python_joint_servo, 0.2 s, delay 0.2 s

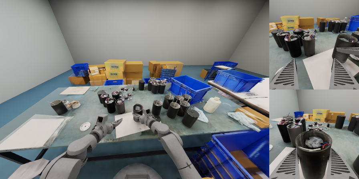R joints -68 -5 -17 -120 -4 -36 8, 563 -14 143, 83 37 -42, 41 -91 0, 104. L joints 91 8 -3 -148 -4 46 -9, 462 189 184, 85 -18 -50, -21 -98 0, 119. Base. Camera 56 24 733, 84 -1 -55, -1 -100 -1
right.servo_j([-1.188, -0.089, -0.296, -2.092, -0.066, -0.627, 0.139])
right.gripper.move(0.104)
left.servo_j([1.590, 0.146, -0.057, -2.583, -0.072, 0.808, -0.159])
left.gripper.move(0.119)
base.move(0.000, 0.000, 0.000)

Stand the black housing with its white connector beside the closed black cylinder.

right.servo_j([-1.216, -0.089, -0.277, -2.112, -0.068, -0.621, 0.121])
right.gripper.move(0.063)
